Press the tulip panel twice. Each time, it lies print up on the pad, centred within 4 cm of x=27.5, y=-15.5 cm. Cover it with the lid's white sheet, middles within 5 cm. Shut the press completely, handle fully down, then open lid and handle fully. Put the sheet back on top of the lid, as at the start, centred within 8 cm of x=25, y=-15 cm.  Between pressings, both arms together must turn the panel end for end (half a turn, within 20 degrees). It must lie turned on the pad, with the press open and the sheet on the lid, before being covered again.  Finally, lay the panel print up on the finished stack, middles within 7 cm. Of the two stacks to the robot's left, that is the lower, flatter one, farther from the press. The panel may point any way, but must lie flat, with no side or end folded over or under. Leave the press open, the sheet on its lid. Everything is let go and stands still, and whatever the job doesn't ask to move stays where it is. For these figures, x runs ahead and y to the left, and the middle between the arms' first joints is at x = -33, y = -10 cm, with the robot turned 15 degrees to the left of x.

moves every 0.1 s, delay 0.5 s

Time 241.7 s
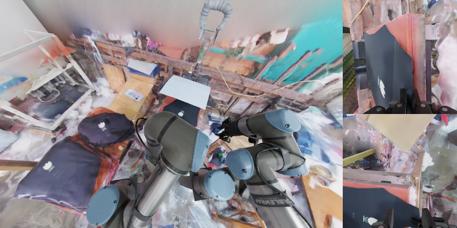C556 R579633309487595527465521409040 L532683329530549582478587456010

L505487508482500511490
L506487509482500511490
L505484508484500510490
L505480508485500508490
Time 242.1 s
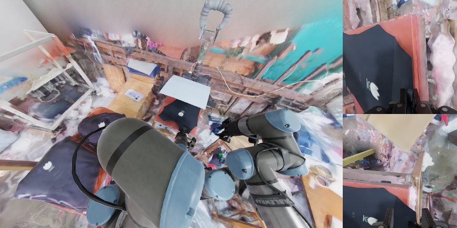C556 R579633309487595527465521409040 L533678331521571567466570437010

L503471505491500505490
L502465503496500502490
L499464497505500497490
L497465494510500494490
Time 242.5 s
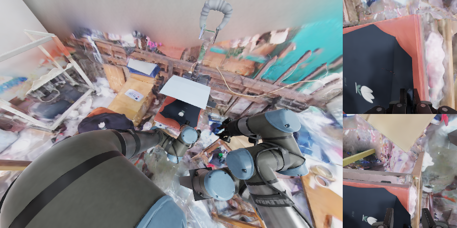C556 R579633309487595527465521409040 L535673334509587548458548423010

L495474489515500491490
L494481488517500490490
L494488488518500489490
L493489488517500489490
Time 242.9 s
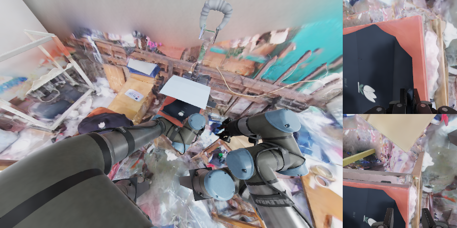C556 R579633309487595527465521409040 L536663335504592539455537418010

L495493491512500493490
L494489489512500493490
L494484486514500492490
L490472478516500490490
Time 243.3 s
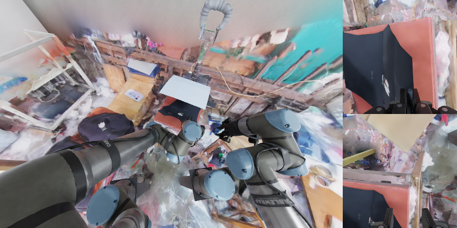C556 R579633309487595527465521409040 L534654331515580558462559429010

L489465475515500490490
L487455472514500491490
L487450471513500492490
L486445473510500494490
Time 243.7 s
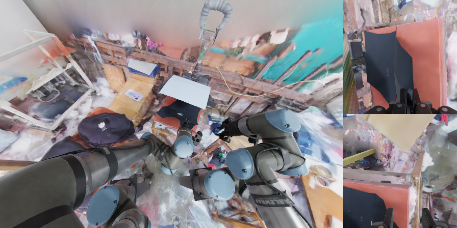C556 R579633309487595527465521409040 L532650328522569569467572438010

L486444476507500496490
L482444484504500498490
L479444490
L473446500
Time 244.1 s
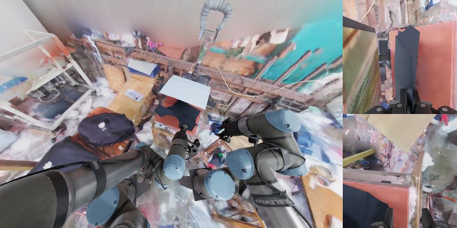C556 R579633309487595527465521409040 L528637318529552580477585453010

L469448505500499499490
L462452511
L460453514500498500490
L458455516
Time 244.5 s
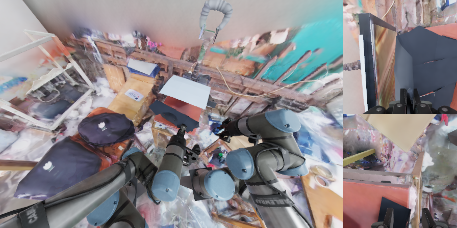C556 R579633309487595527465521409040 L522617311531544584481590461010

L458454515
L457454515501499499490
L458454515
L458454515501498500490
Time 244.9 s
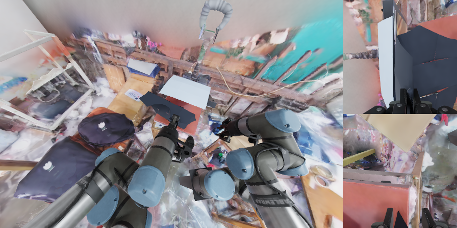C556 R579633309487595527465521409040 L510599313531544584482590460010

L458454515
L463459513
L467464512501499500490
L477474508
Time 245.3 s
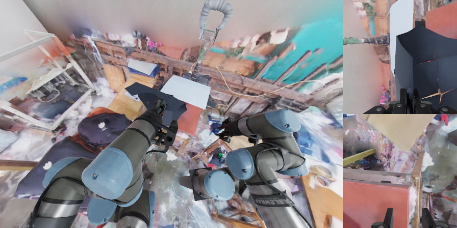C556 R579633309487595527465521409040 L493581319529544585483590460010

L483481505
L494491502
L497495500
hold
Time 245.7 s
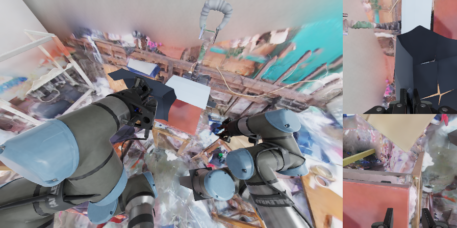C556 R579633309487595527465521409040 L480568324528544586483590460010

hold
hold
hold
hold
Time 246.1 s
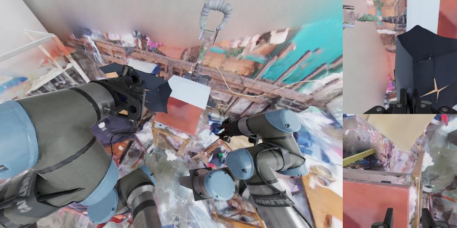C556 R579633309487595527465521409040 L475562326528543586483590460010

hold
hold
hold
L494500504499498500490
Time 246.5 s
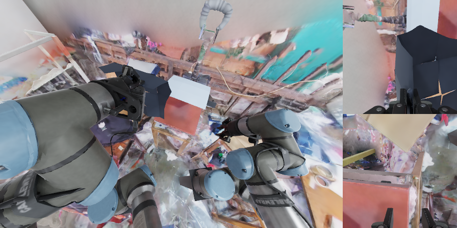C556 R579633309487595527465521409040 L474562326527543586483590460010

L476500513498492500490
L448500526496484500490
L418500535495476500490
L390501539495469500490
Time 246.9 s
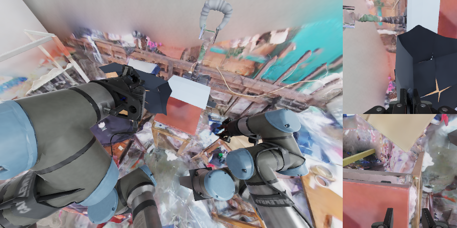C556 R579633309487595527465521409040 L474561325527543586483590460010

L365502536495462499490
L343504528495457499490
L394503514496471499490
L386505503497469500490
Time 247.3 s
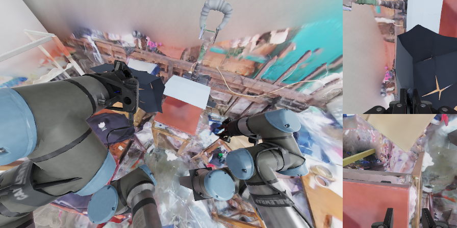C556 R579633309487595527465521409040 L459561333513546588490589455010

L363506490498462500490
L379507490498467500490
L381508475499467500490
L368510458500462501490
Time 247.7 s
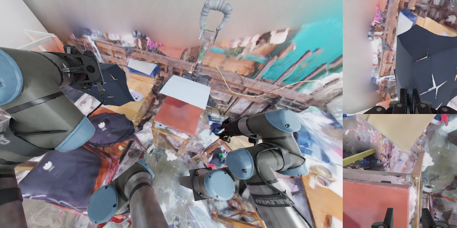C556 R579633309487595527465521409040 L408562344472552581514586450010

L384510462500467500490
L395512451500468501490
L390513435501464503490
L403513442500468503490
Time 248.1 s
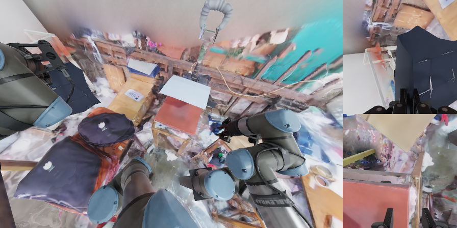C556 R579633309487595527465521409040 L372563340445553565530585457010

L420513439501471503490
L424515430501471503490
L408520407502463505490
L432518420501470505490
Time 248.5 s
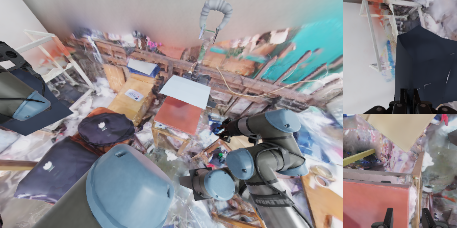C556 R579633309487595527465521409040 L330566324422552536544586474010

L453514439500477504490
L473510461500486502490
L489505483500494501490
L497502496
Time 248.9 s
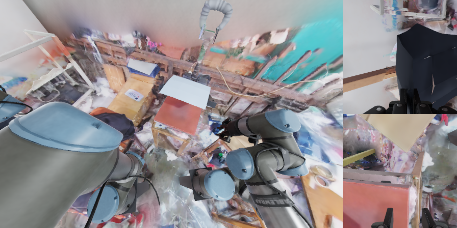C556 R579633309487595527465521409040 L292573294412547496547588497010

hold
hold
hold
hold
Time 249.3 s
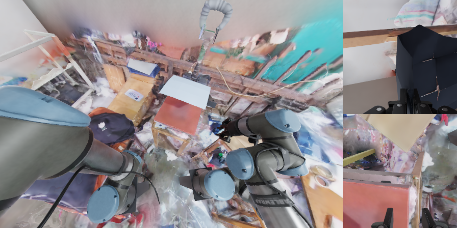C556 R579633309487595527465521409040 L280576278413543478543590507010

L498512500
L493537501
L491567501
L492586500
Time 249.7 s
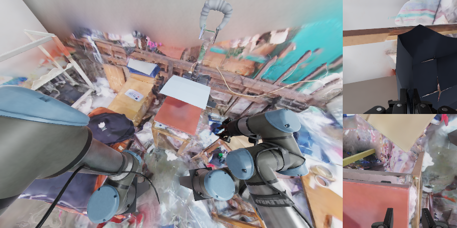C556 R579633309487595527465521409040 L279576277413543478542590508010

L498582498
L501559498
L502528498
L500508499
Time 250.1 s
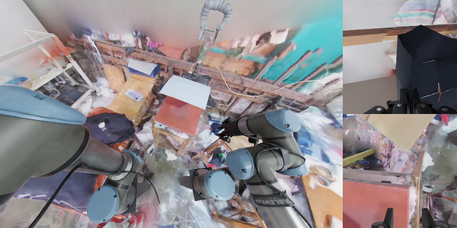C556 R579633309487595527465521409040 L278584278412543478542590508010

hold
hold
hold
hold
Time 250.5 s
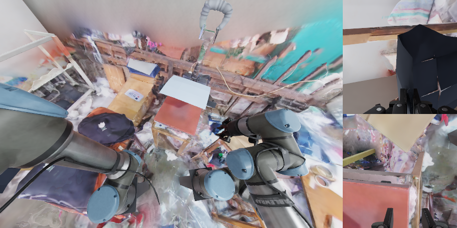C556 R579633309487595527465521409040 L277609277413543478542590508010

L511506503500500498490
L537520508501500496490
L570536513501500493490
L595547512501500492490
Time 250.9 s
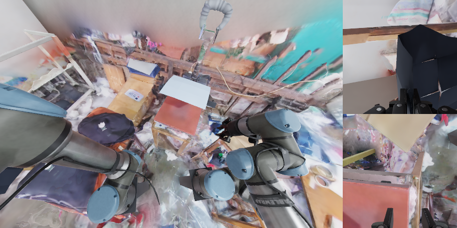C556 R579633309487595527465521409040 L277610277413543478542590508010

L603549506500500492490
L593544499500500493490
L564529496500500496490
L530513497
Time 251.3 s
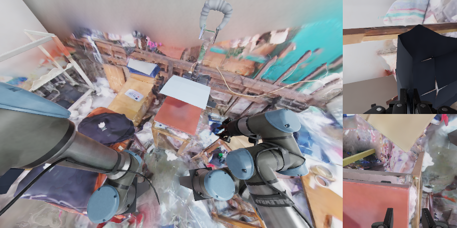C556 R579633309487595527465521409040 L288617279415547478547588508010

L507502499
hold
hold
hold
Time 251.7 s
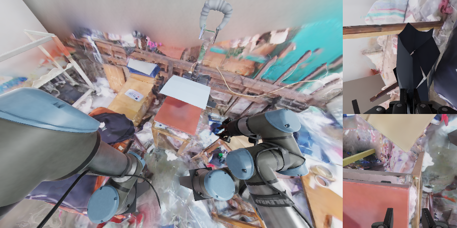C556 R579633309487595527465521409040 L319632281419555478554584508010

L509514505501500498490
L534551516502501492490
L569594524503502485490
L600618520503501480490
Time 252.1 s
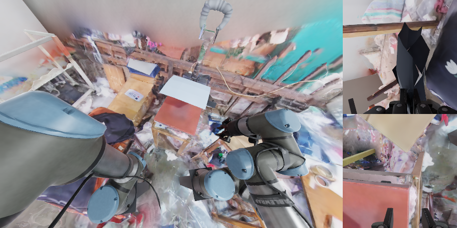C556 R579633309487595527465521409040 L324634280419555478555583508010

L570578509502500487490
L574569497500499487490
L572559489498499489490
L575559486498500488490
L534525492499500495490
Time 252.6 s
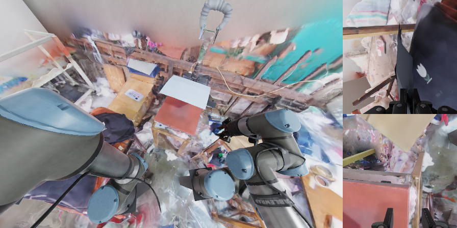C556 R579633309487595527465521409040 L340655286426565481564576510010

L508506498
hold
hold
hold
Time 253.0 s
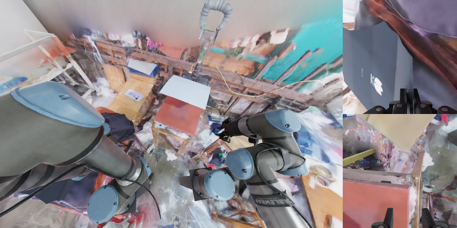C556 R579633309487595527465521409040 L372685284440577480577563510010

hold
hold
hold
L500500500500500500516
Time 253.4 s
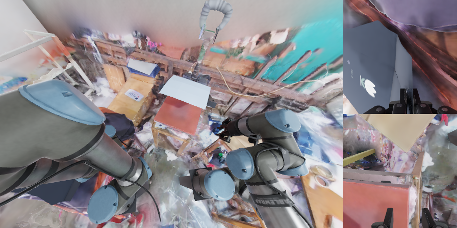C556 R579633309487595527465521409040 L374686284441578480578562510010

L500500500500500500516
L500500500500500500516
L500500500500500500509
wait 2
L502497500500500500530
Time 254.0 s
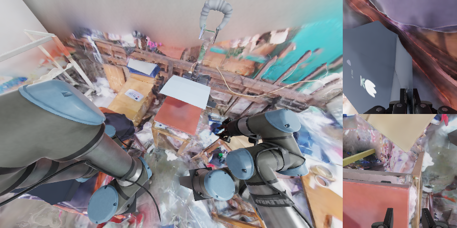C556 R579633309487595527465521409040 L374686284441578480578562510014

L505494501500500500530
L510485503500500500529
L513480505500500500517
L513467506500500501505
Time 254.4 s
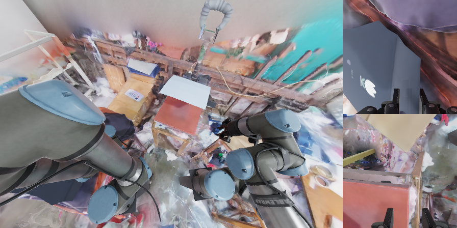C556 R579633309487595527465521409040 L374686284441578480578562510026

L512461505
L508450503
L505446502
L502441502
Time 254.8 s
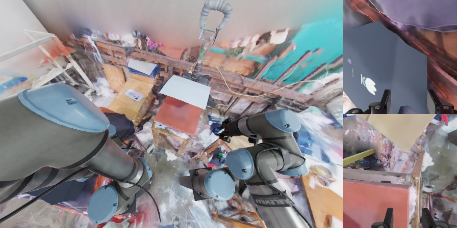C556 R579633309487595527465521409040 L376683284441578479578561510053

L502440502
L502440501
L502440501
L502447501
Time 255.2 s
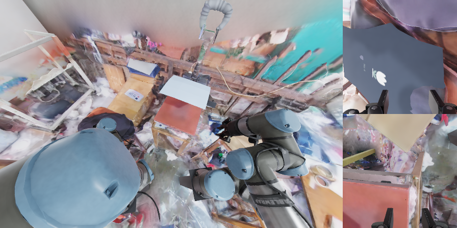C556 R579633309487595527465521409040 L380668286441578479578562510056

L501453501
L501467500
L500476500
L501489500
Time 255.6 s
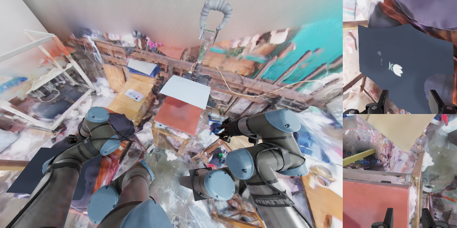C556 R579633309487595527465521409040 L381647286441578479578562510056

L500495500
hold
hold
hold
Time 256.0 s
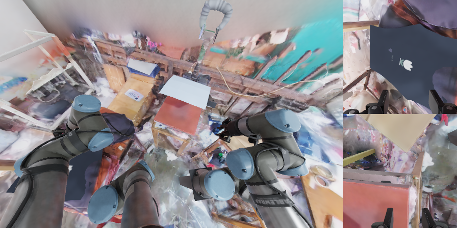C556 R579633309487595527465521409040 L381631286441578479578562510056

hold
hold
hold
hold
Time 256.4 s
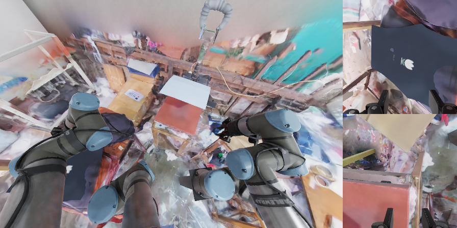C556 R579633309487595527465521409040 L381629286441578479578562510056

hold
hold
hold
hold
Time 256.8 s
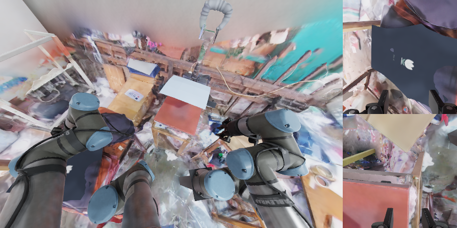C556 R579633309487595527465521409040 L381629286441578480578562510056

hold
hold
hold
hold
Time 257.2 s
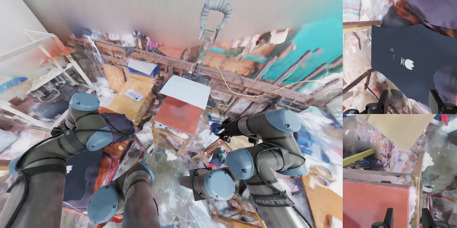C556 R579633309487595527465521409040 L381629286441578479578562510056

done
